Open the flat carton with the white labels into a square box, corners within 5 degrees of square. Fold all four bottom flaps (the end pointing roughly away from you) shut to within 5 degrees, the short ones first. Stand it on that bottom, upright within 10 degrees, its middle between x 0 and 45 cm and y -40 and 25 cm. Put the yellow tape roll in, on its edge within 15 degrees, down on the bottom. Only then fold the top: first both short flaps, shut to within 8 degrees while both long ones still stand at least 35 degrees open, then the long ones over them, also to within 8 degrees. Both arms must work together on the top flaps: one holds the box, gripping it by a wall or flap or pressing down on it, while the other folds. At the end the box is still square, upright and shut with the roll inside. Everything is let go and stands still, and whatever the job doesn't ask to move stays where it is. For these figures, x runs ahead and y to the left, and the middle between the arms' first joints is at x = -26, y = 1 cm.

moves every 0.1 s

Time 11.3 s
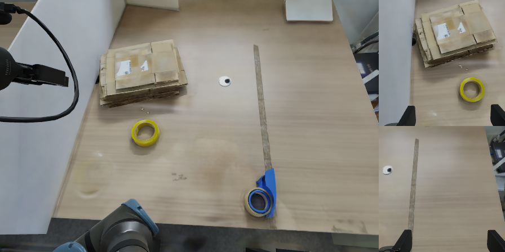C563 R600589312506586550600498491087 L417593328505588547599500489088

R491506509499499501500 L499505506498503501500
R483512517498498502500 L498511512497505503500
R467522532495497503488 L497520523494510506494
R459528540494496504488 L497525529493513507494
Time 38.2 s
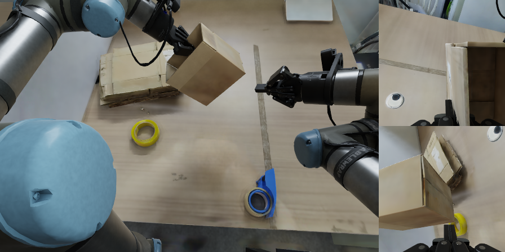C563 R540626341427555541548583473000 L502626374573567488507476403004

R495527494491501485500 L495521491494478522496
R495525494492501486500 L495521491494478522496
R496519496494501489500 L495521491494478522496
R497516496495500490500 L495521490494479521496
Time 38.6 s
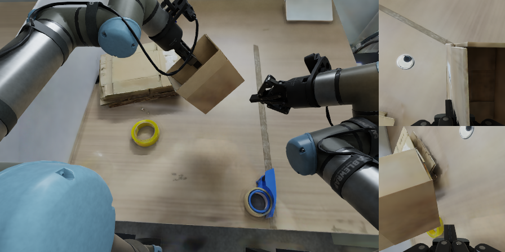C563 R538635339438570536561571464000 L500633370553585500540475412004

R498510498497500494500 L495521490494479521496
R498507499498500496500 L495521490494479521496
R499503500 L495521490494479522496
L495522490494479522496
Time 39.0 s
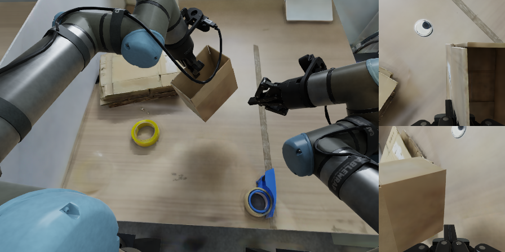C563 R538637339442574534564567463000 L498641367527596504567484428004

L495526490494478521496
L496529489494478521496
L501545489495483516496
L506557490496489512496
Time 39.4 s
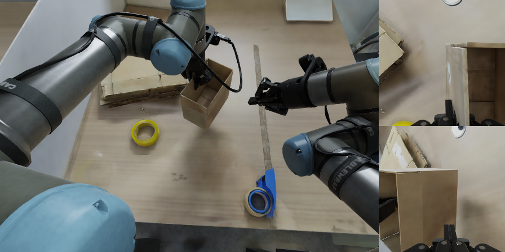C563 R538637339442574534564567463000 L497653363503600501585498447004

L509559492498495505496
L509549493
L506533496
L504523497
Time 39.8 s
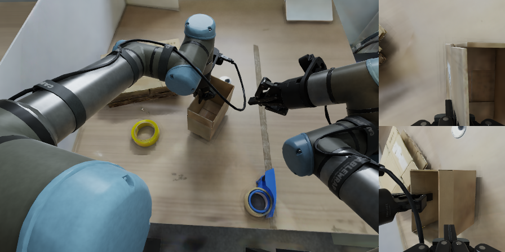C563 R538637339442574534564567463000 L500669361500600500587500450004

L502514499
L501511498
L501508499
L500507499
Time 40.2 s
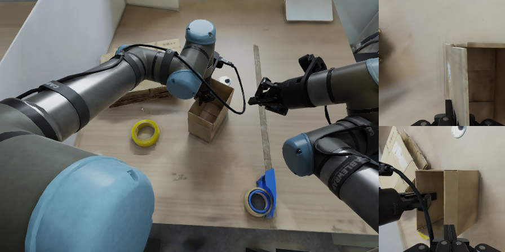C563 R538637339442574534564567463000 L500672361500600500587500450004

L500506500
L500504499
L500503499
L500502499
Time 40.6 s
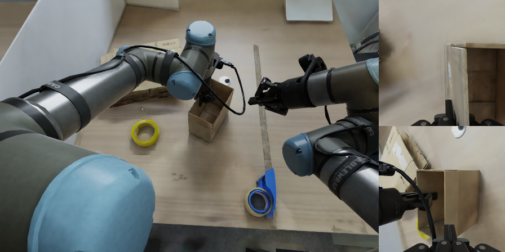C563 R538637339442574534564567463000 L500673361500600500587500450004

L500502499
hold
hold
hold
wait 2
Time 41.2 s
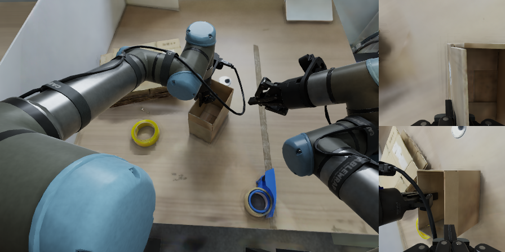C563 R538637339442574534564567463000 L500673360500600500587500450004

R488508503 L500500500500500500518
R476516506 L500500500500500500518
R461530515 L500489501498500496518
R457539522 L499478501496500493506
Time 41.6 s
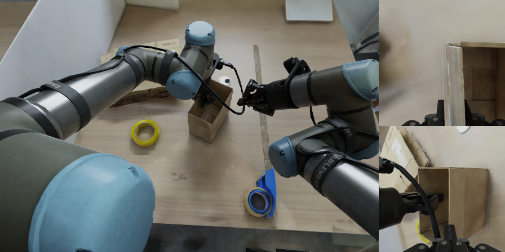C563 R528644342442574534564567463000 L500672360502600498587497450022

R454547526 L499465502493500487500
R455548526 L500461502492500484500
R477531513 L495471505491500483500
R499513500 L489483508492500484500
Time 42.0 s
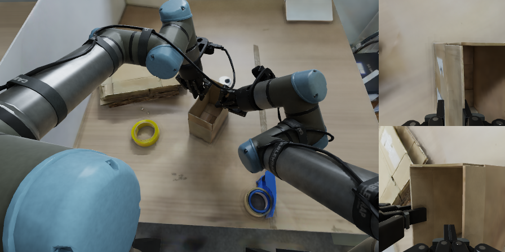C563 R516658350442574534564567463000 L499661361521597487584475452022

R518499489 L481494513494500489500
R521500486 L478498515497500492500
R527498483 L475497517
R531495481 L474495516
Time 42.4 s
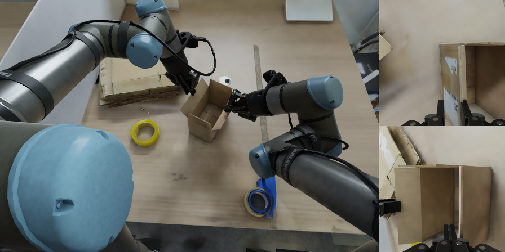C563 R524658345442574534564567463000 L491660365530594483581465453022

R522495487 L483495511
R510498494 L492498506
L499499502
L499499502
L499498501
L499498501
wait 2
R505489497 L485492495501500503500
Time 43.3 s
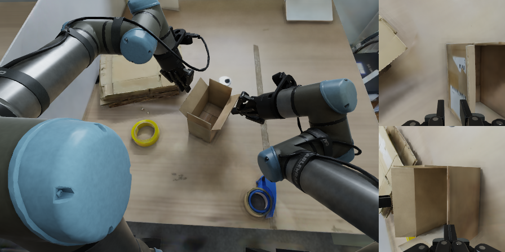C563 R528657342442574534564567463000 L488659367530594483581466453022

R511479493 L470486489503500505500
R513464492500500500514 L450483480505500509509
R510457493501500500508 L442486476506500510509
R503451496501500501520 L436495474506500511513
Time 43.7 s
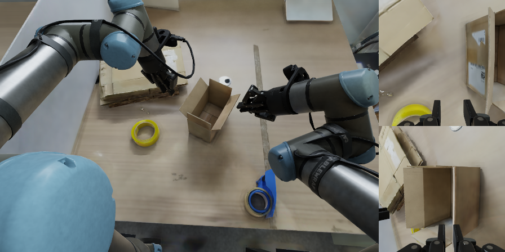C563 R532645339442574534564567463010 L470654361519597489584478451031

R497451498501500502509 L437505474506500510505
R491451501501500502527 L441521476505500509509
R489451502501500502516 L445531477505500509505
R487451502501500501529 L451543480504500508508
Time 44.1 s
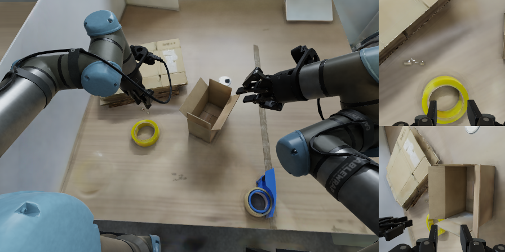C563 R529628340440573534562569463033 L449662352508600495586491450040

R487452503501500501520 L455548481505500508500
R488456502501500501525 L466550486503500505505
R490461502501500502514 L475549489502500504500
R493472501501500501514 L487537494
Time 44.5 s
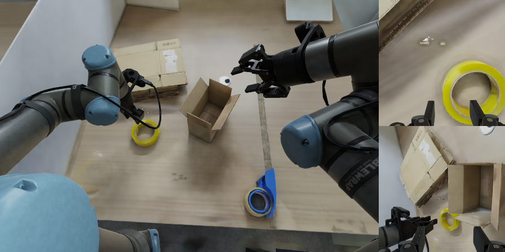C563 R526613340439571535561570464060 L437679347501600500586499450045

R494481501 L493527496
R497491500 L498512499
R499495500 L500507499
R500498500 L501502499
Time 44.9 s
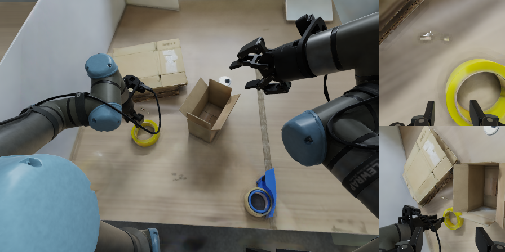C563 R525610341439571535561570464065 L436683347500600500586500450045

R500498500 L501502499
R500498500 L501501499
R500498500 L501501499
L500501499
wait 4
L500509500
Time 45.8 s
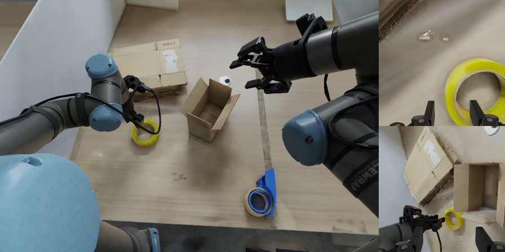C563 R525610341439571535561570464065 L436684347500600499586499450045

L501518500
L501524500
L501523501
L501519501
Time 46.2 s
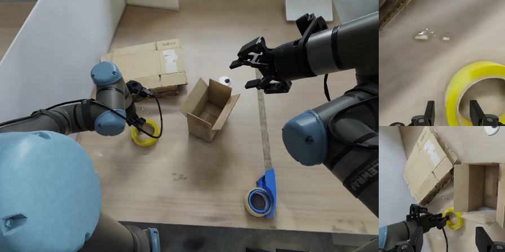C563 R525610341439571535561570464065 L436692347500600499586499450045

L501516501
L501509500501500500460
L501504500501500500460
L501500500500500500460
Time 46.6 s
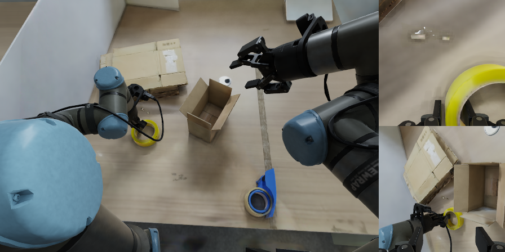C563 R525610341439571535561570464065 L436695347500600500586500450024

L500499500500500500471
L500499500500500500481
L500499500500500500481
L500499501500500500481
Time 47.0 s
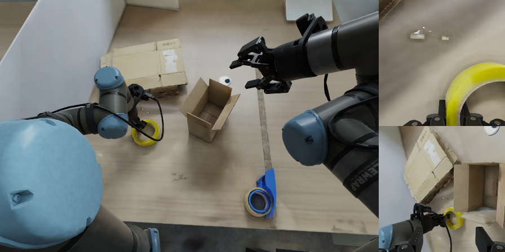C563 R525610341439571535561570464065 L436695347500600500586499450019

hold
hold
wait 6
L502487500499500499490
L504475500498500497490
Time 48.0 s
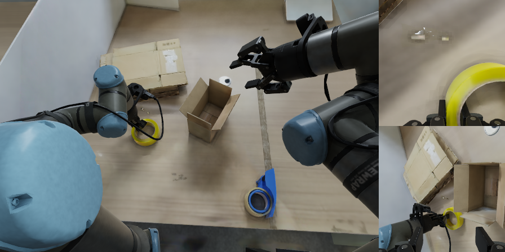C563 R525610341439571535561570464065 L437692347501600499586499450018

L509453501497500494490
L511442501496500492490
L517434502495500490490
L521436502494500490490
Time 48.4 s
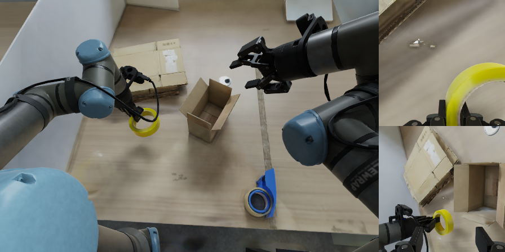C563 R525610341439571535561570464065 L441672347511599493586487450018

L532440503493500488490
L538444504492500487490
L549452504491500485490
L554459505491500484490
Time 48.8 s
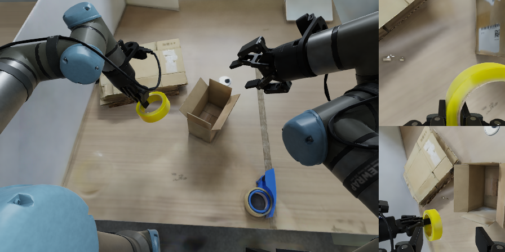C563 R525610341439571535561570464065 L456652349528595484582468452018

L561470505490500484490
L564476506490500484490
L567483506490500484490
L567485507491500484490
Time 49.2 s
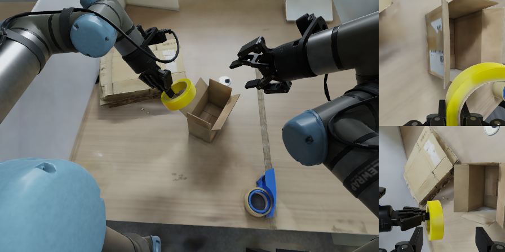C563 R525610341439571535561570464065 L480643351547584473573446458018

L565488507491500485490
L563488506491500485490
L548491504493500489490
L533494503495500492490
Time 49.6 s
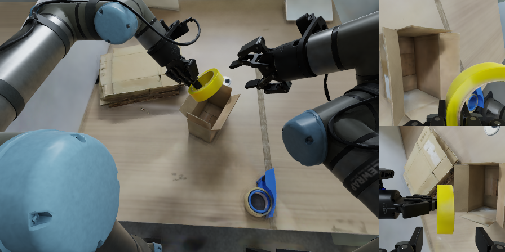C563 R525610341439571535561570464065 L500638353560572466563431464018

L514498502498500497490
L506500501
hold
hold
R492509505
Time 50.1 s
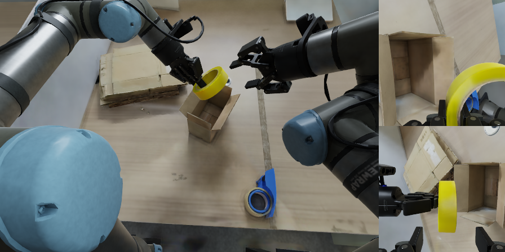C563 R524610341439571536561570464065 L502638353561571465561429465018

R484518509
R478527513
R479529513
R481526512
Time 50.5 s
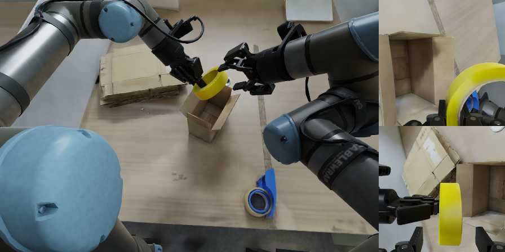C563 R517618345439571536561571465065 L502638353561571465561429465018

R484523510
R489516507
R493512505
R497506502500500500460
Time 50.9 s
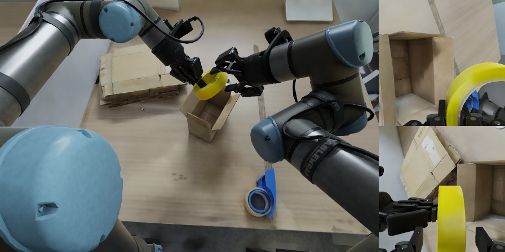C563 R513623348439571536561571465064 L502638353561571465561429465018

R499504501500500500460
R500502500500500500460
R500502500499500500460
R500502500499500500468
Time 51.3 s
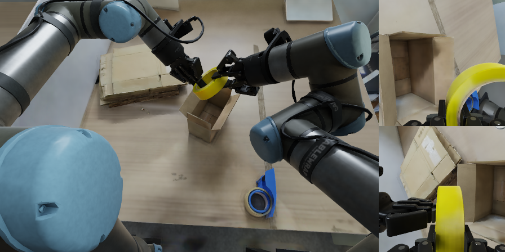C563 R513623348439571536561571465032 L502638353561571465561430464019

R500502499499500500468
R500501500500500500468
hold
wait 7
L500500500500500500523
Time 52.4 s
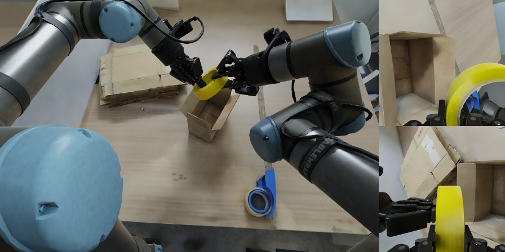C563 R513623348439571535561571464032 L502638353561571465561430464019

L500500500500500500523
L500500500500500500523
L500500500500500500515
hold
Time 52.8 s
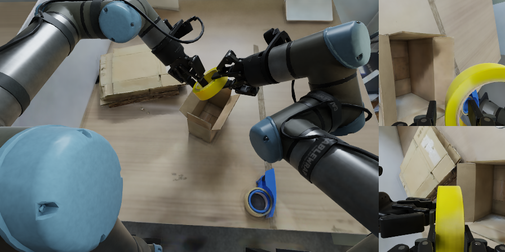C563 R513623348439571535561571464032 L502638354561571465561429465042

hold
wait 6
L490489506
L479477512
R500502501497499494490 L466475523
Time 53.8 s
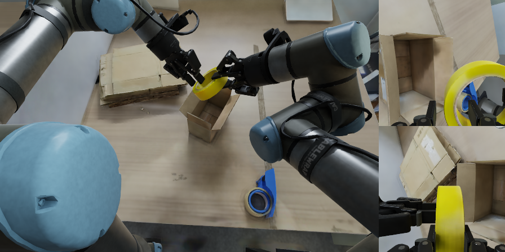C563 R513624348439571535562570464032 L498633356561571465561429464042

R499504503493498488490 L462482529501500502500
R496506506489498480490 L460498535502500503495
R495508507486499477490 L462509536502499504500
R494510508485500473490 L464517536502499504493
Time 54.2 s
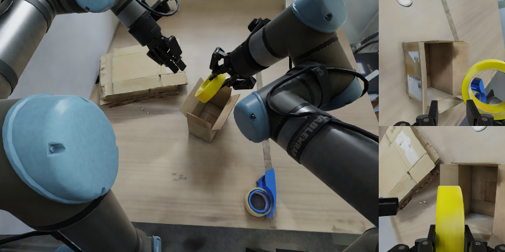C563 R512626350459588523577547457032 L484632368559574466564432463037

R495511508485500473490 L465517535502499504500
R494512508486500474490 L474513527502499503500
R494512508486500476490 L481510519
R495510506489500480490 L492505508
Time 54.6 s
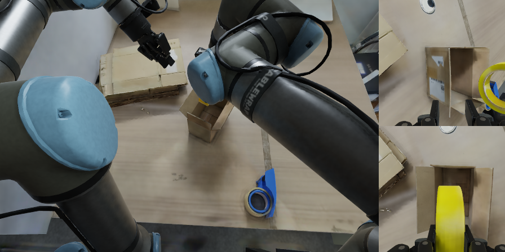C563 R510631352490599505587512452032 L476637377556576468567435463035

R496507505491500484490 L495502504
R498524502496500492490
R498541502498500497490
R500558499
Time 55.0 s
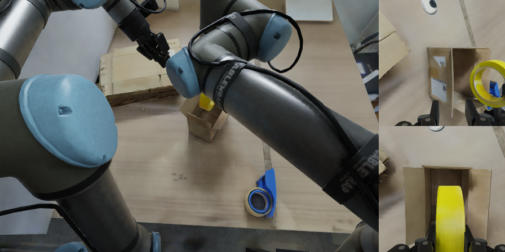C563 R510641353500600500587500451032 L475637377556576468567435463035

R499560500
R500561499
R500558500
R500549499
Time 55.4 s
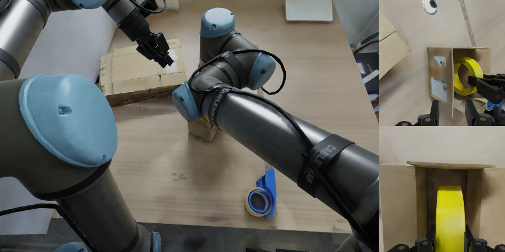C563 R510663353500600500587500451032 L475637377556576468567435463035

R500542500
R500530500
R500524500
R500512500
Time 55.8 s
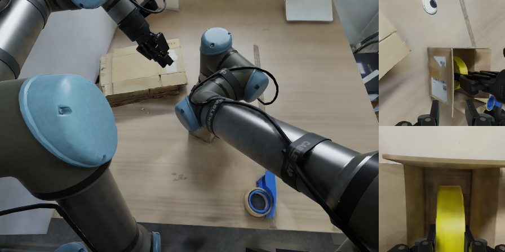C563 R510674353500600500587500451032 L475637377556576468567435463035

R500506499
R500500500
hold
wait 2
R499499500500500500514
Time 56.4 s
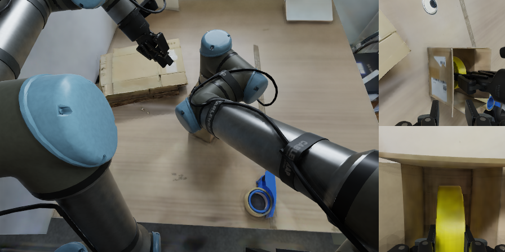C563 R510675353500600500587500451032 L475637377556576468567435463035

R500499500500500500513
R500500500500500500513
R500500500500500500508
hold
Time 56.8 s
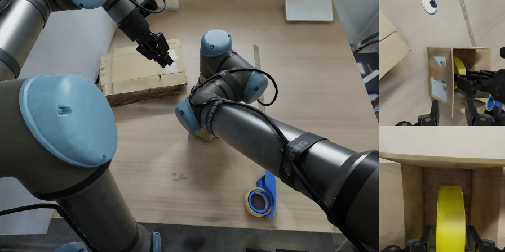C563 R510675353500600500587500451045 L475637377556576468567435463035

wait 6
R500485500
R500470500
R501447500502500503490 L512512497
R503436500504500507490 L523523493
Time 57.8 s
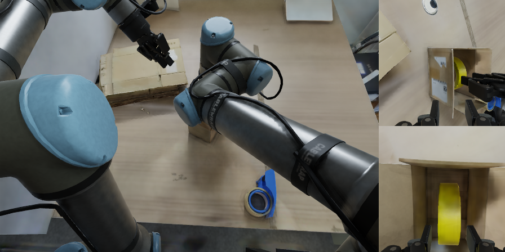C563 R510663353498600501587502451040 L477639377556576468567435463035

R508445501509500515464 L534532490499500499500
R512462502512501521474 L534532489499501498500
R512482501511501519465 L531529491
R509486500507500513482 L526527491499501498500
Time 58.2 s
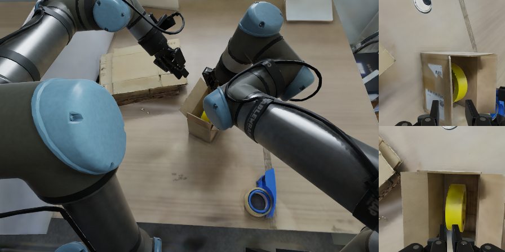C563 R513649354476596513584527453005 L488650374557575468565434463035

R504494499503499506490 L518518494
R502497499 L513513496
L506506498
L503504498
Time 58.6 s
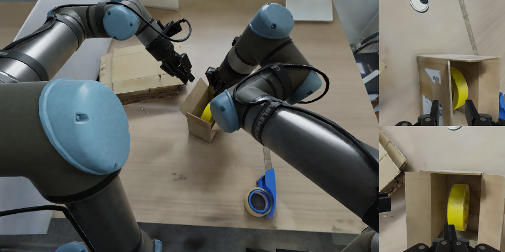C563 R514648354473595515583531454000 L492654373558574467565433463035

L501502499
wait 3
R508501515 L507509495499499499500
R516502530 L513518491498499498500
R522506543 L518524488498499497500
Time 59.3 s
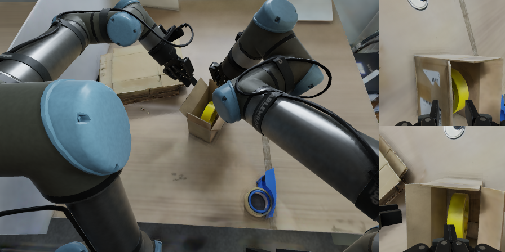C563 R517648360473595515583531454000 L495658371560573467564432464035

R523510543 L517523490498500497500
R521512538 L515519491499500498485
R519512533 L512515493499500499485
R512516522 L506508495499500499467
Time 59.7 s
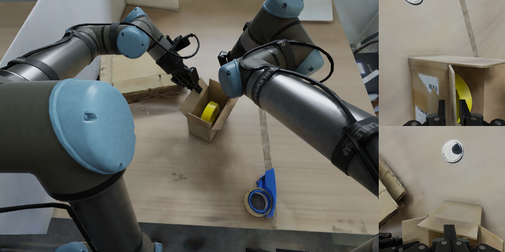C563 R525652373473595515583531454000 L500664368561571466562430465019

R508520515 L502504498499500499480
R501520504 L500501499500500500482
R499518498
R492513486
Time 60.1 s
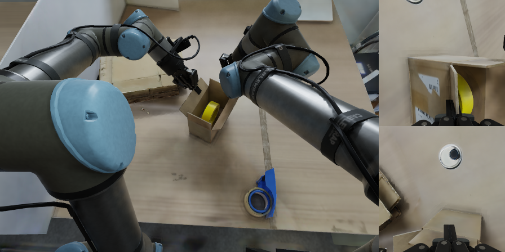C563 R526658375473595515583531454000 L500665367562571466562429466003

R486510477
R482512471
R482514471
R485518475
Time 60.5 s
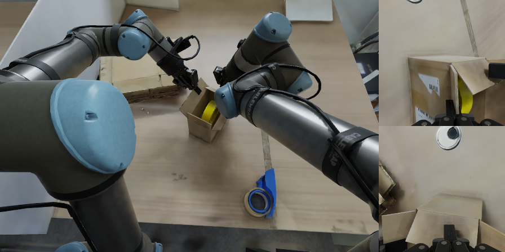C563 R520663365473595515583531454000 L500665367561571466562430466003

R488517478
R492513487
R494507491
R492491488
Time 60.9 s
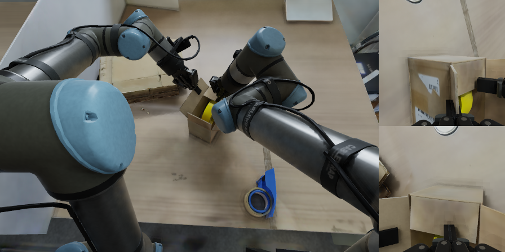C563 R517667360473595515583531454000 L500665367561571466562430466003

R488480479
R480468466
R476467458
R471468450
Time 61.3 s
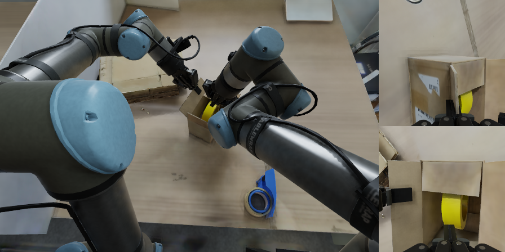C563 R510656348473595515583531454000 L500665367561571466562430466003

R471472448
R472486451
R475498456
R483517472
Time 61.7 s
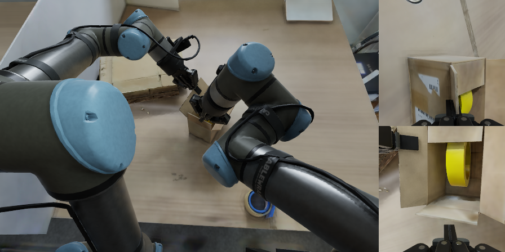C563 R501652331473595515583531454000 L500665367561571466562430466003

R490527484
R503526506
R511518519
R517514530
